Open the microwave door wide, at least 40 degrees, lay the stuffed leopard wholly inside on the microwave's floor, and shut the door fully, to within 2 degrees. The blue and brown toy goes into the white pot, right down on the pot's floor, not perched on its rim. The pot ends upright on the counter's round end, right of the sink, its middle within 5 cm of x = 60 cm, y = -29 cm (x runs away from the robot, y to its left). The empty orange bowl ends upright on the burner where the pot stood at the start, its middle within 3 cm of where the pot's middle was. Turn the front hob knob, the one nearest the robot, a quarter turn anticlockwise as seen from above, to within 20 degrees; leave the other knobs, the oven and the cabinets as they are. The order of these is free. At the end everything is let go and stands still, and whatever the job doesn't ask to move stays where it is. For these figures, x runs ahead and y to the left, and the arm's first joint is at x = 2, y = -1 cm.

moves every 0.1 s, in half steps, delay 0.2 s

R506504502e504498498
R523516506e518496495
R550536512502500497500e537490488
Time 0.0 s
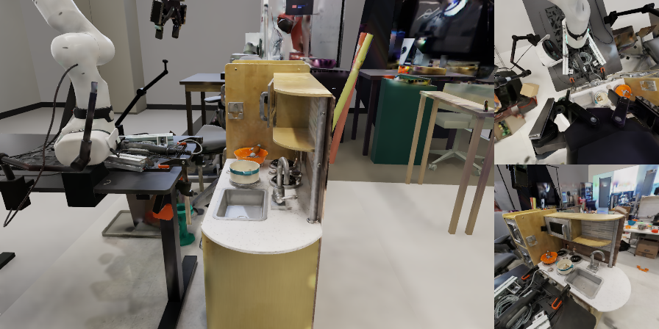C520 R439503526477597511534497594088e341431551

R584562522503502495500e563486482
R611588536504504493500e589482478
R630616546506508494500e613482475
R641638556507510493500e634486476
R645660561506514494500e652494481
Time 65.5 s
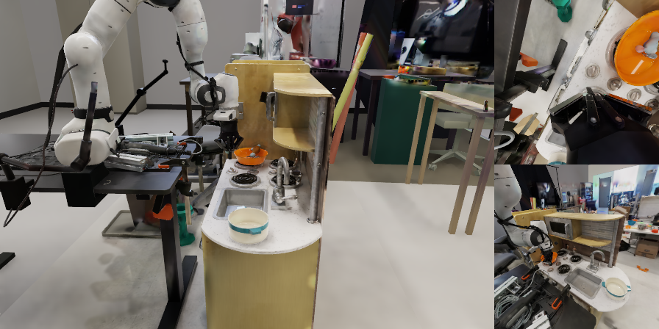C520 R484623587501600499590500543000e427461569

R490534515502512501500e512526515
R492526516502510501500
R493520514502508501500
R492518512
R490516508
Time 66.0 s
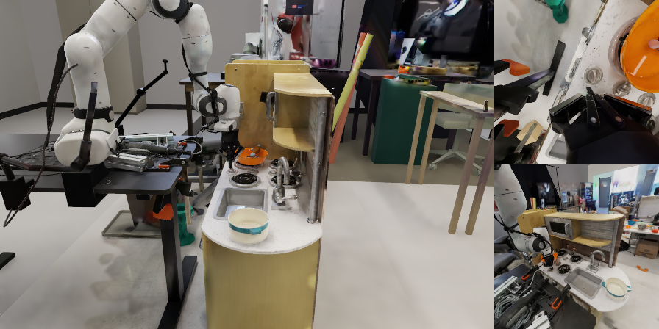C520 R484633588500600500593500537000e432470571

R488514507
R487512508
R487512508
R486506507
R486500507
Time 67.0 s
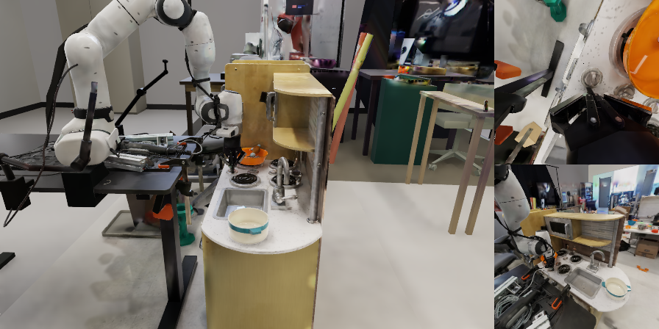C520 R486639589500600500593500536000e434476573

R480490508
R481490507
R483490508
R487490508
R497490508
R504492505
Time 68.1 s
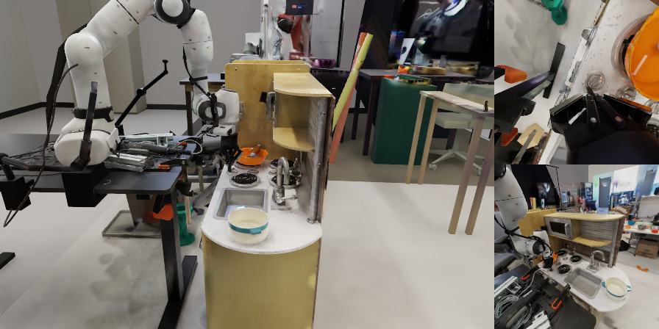C520 R483637590499600500594500535000e433474573

R503508492
R502508494
R502508494
R502508494
R502508494
R501508496
R501506498
R500504500
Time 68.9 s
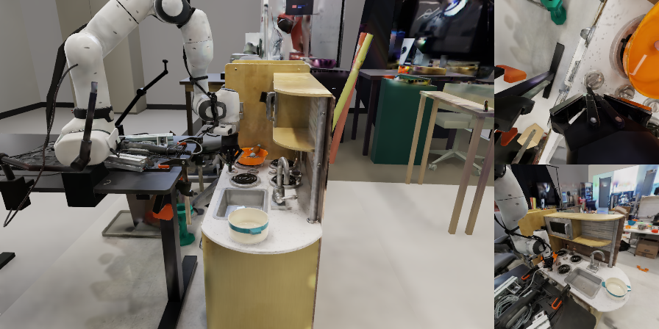C520 R484637590500600501594500534000e433473573

hold
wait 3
R503502502
R505504503
R508506506
R510506507
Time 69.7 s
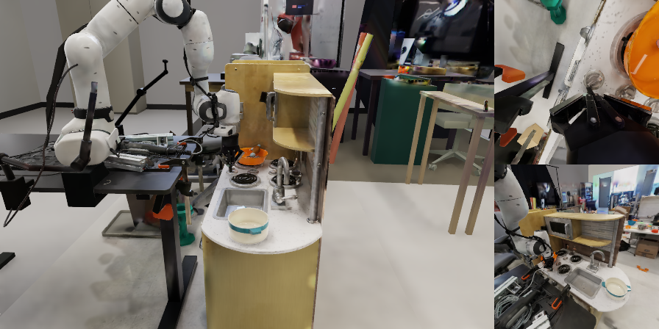C520 R484638590500600500594500534000e434474573

R512506508
R513506509
R512502511
R511502512
R507500514
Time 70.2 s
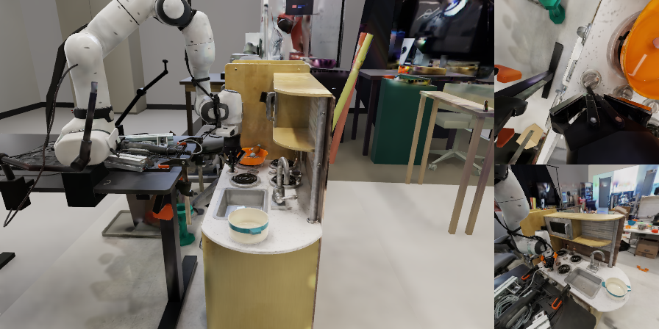C520 R486638590500600500594500534000e434475573

R504500515
R502498516
R499498516
R497500512
R497500508
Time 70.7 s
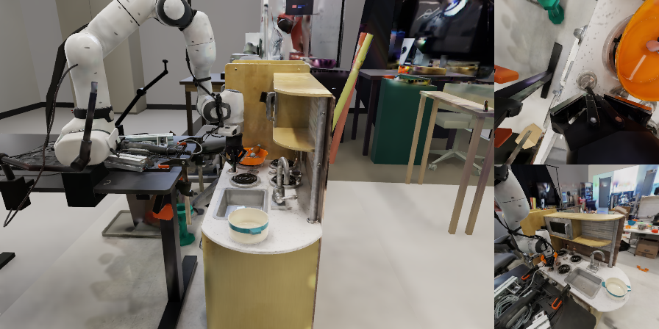C520 R488638592500600500594500535000e434476573

R495500504
R495500504
R495500504
R495500504
R495500504
R495500504
R495500504
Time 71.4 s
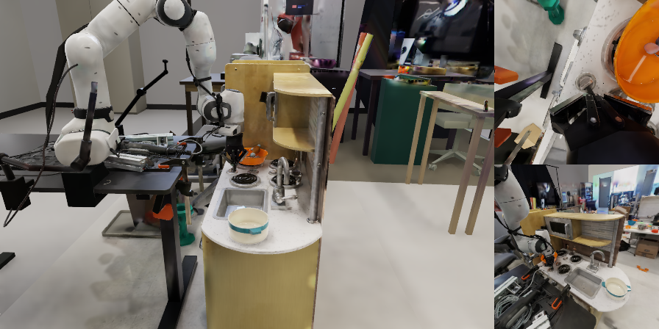C520 R488638593500600500594500535000e434476574

R495500504
R495500504
R495500504
R495500504
R498486503
R499474502
R499466502500504500500
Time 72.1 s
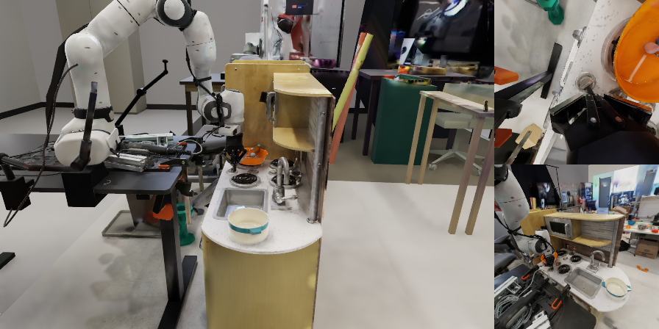C520 R488638593500600500594500535000e434476574

R498460499500508500500
R494464498501522498500
R488468497501532498500
R483474493499542497500
R481476489499548497500
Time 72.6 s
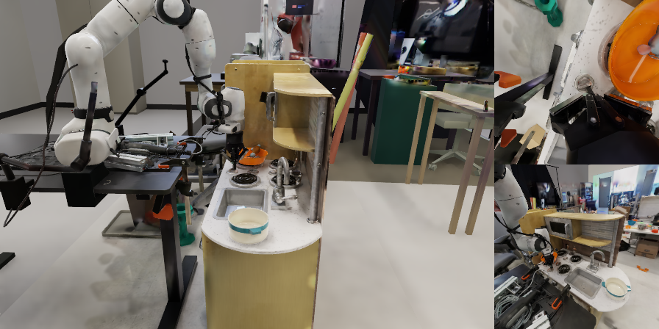C520 R488636594499600500596501529000e433474575

R483476486499552497500
R488476482498554496500
R490474479499554494500
R492474480499554494500
R492474480499554494500
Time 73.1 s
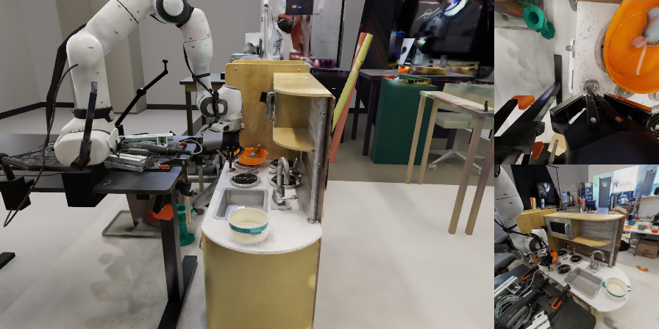C520 R483635597497600500600503499000e431473579

R493474481498554492500
R493474481498554492500
R493476481498554492500
R496476481498546492500
R500476478498540492500
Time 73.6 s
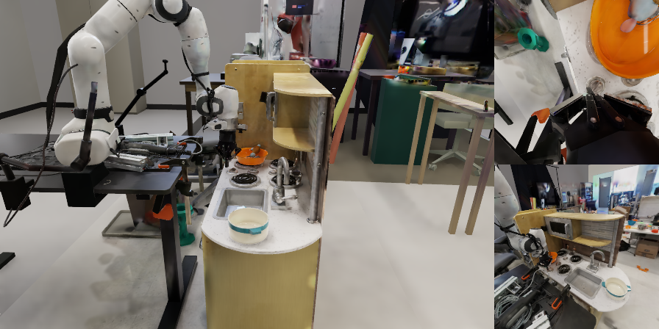C520 R479635598496600500594503465000e428472582

R507484476498528492500
R511490476498520492500
R517496475498512492500
R519502475498506492500
R519504475499504490500
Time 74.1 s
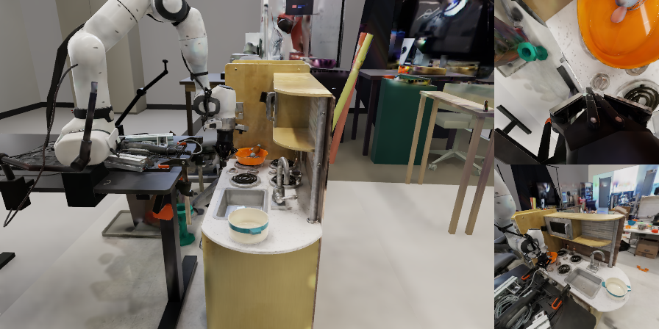C520 R477635598496600500585503447000e427471584

R521510476499502490500
R523514477499502490500
R524512478500502493500
R525508481500502493500
R528504483501502491500
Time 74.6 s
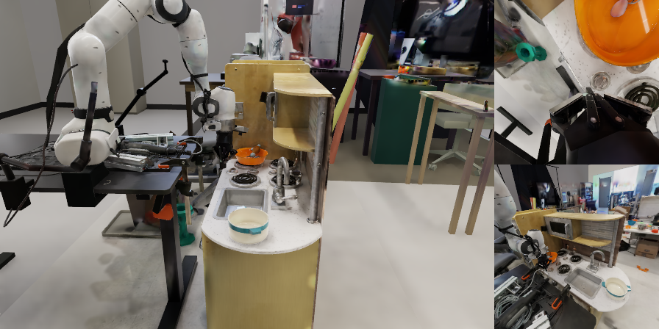C520 R476636597496600500584503446000e427472585

R530500484501502491500
R530498484501502491500
R530498484501502491500
R530498484501502491500
R524500485502502494500
R515500488
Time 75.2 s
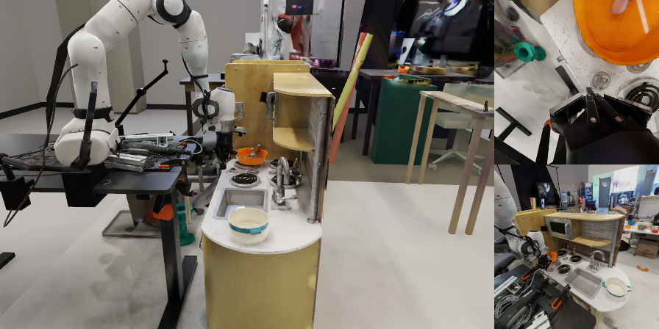C520 R477637596498600500584502445000e428473585

R509502494
hold
R499500504
R498500506
R498500503
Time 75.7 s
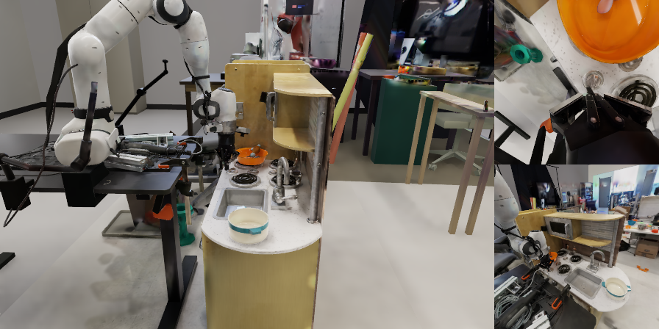C520 R480637594500600500583500444000e429474583

hold
Re496500507
Re496500507
hold
hold
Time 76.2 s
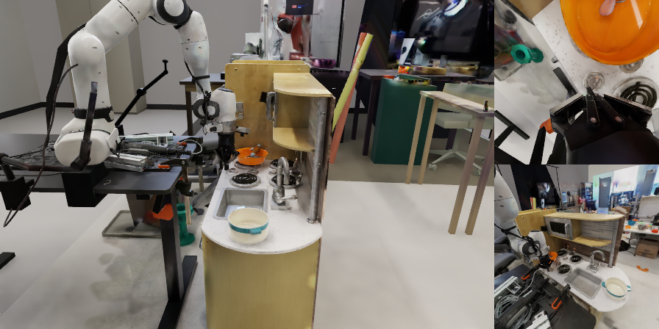C520 R480637595500600501583500445000e429474584

hold
hold
hold
hold
hold
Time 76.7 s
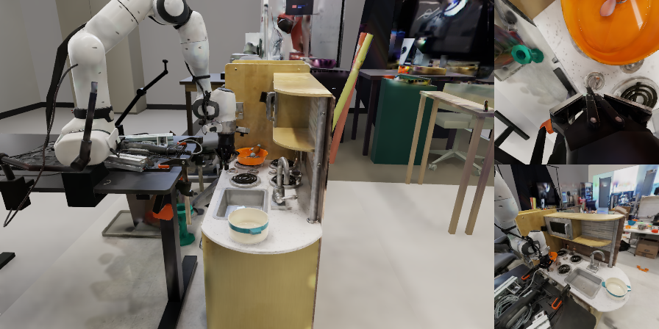C520 R479637595500600501583500445000e428474584

hold
hold
hold
hold
hold
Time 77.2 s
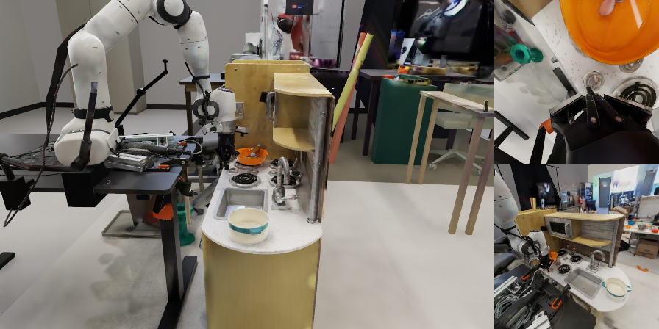C520 R480637595500600500583500445000e428474584

R502502501
R504504498
R508504496500496500500
R509502494500494500500
R507502493500482500500
R508502491500472500500
R508502491500460500500
R511502488500452500500
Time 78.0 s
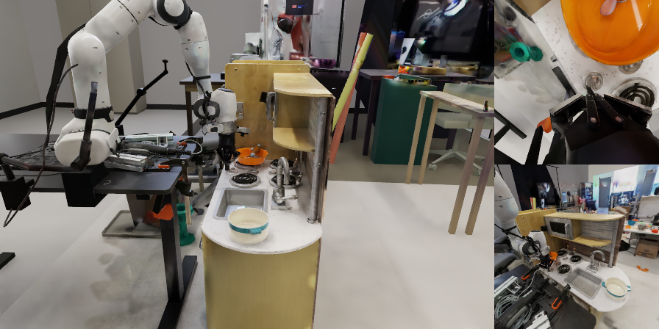C520 R480637594500600500586500449000e429474584

R511502488500446500500
R511502488500444500500
R511502491502444501500
R512502493502442501500
R511502498503442499500
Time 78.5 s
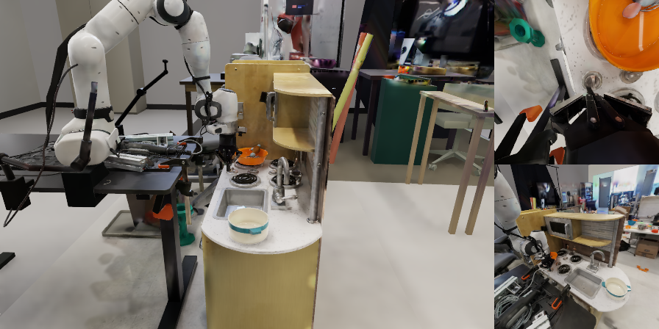C520 R482638592500600499597500477000e430474582

R511502498504442501500
R510502499504442501500
R512502501504444501500
R511502502503450499500
R509502504502458501500
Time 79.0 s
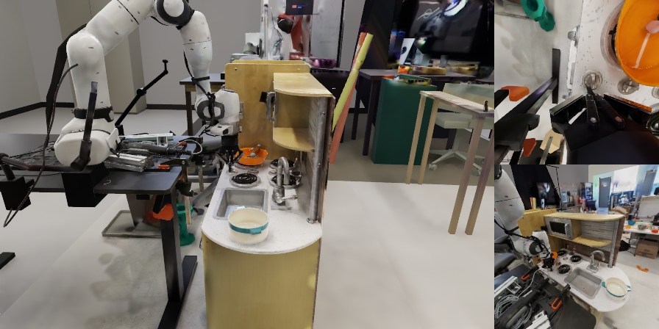C520 R484638590500600499599500513000e432474578

R509504508502470501500
R509504511502482501500
R513504513503490499500
R513502516503494499500
R512500518503494502500
